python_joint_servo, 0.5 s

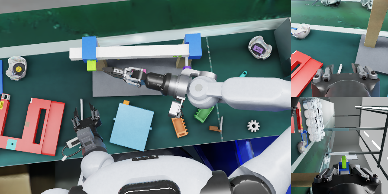R joints -157 -35 88 123 -23 -5 25, 375 84 302, 33 94 -1, 1 1 100, 26. L joints 104 -81 -11 -134 -20 32 -46, 313 202 68, 74 21 -64, 27 -96 0, 49. Camera 120 -3 1273, 17 -2 -99, -11 -99 0
right.servo_j([-2.744, -0.618, 1.536, 2.150, -0.394, -0.086, 0.439])
right.gripper.move(0.026)
left.servo_j([1.816, -1.406, -0.188, -2.341, -0.347, 0.556, -0.799])
left.gripper.move(0.049)

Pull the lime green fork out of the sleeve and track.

right.servo_j([-2.754, -0.696, 1.554, 2.120, -0.390, -0.147, 0.439])
